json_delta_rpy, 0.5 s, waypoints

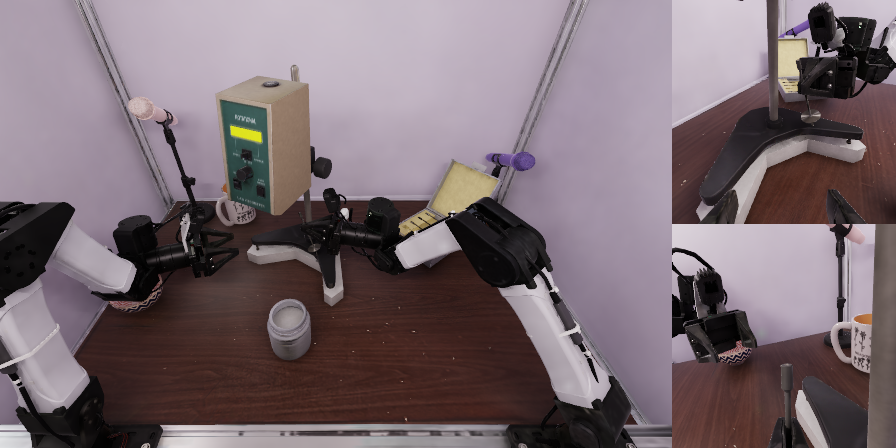R 411 68 158, 19 98 3, 98 -19 -11, 3. L 363 239 148, 43 -90 -8, -90 -43 1, 54. Camera -166 -3 641, 77 0 -63, 0 -100 0

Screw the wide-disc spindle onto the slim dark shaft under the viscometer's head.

{"right": {"position": {"x": -34.0, "y": 36.0, "z": 24.0}, "rotation": {"roll": 11.3, "pitch": -5.4, "yaw": 6.6}, "grip": 0.00}, "left": {"position": {"x": -8.0, "y": -30.0, "z": 6.0}, "rotation": {"roll": -2.9, "pitch": -0.8, "yaw": -12.9}, "grip": 0.52}}
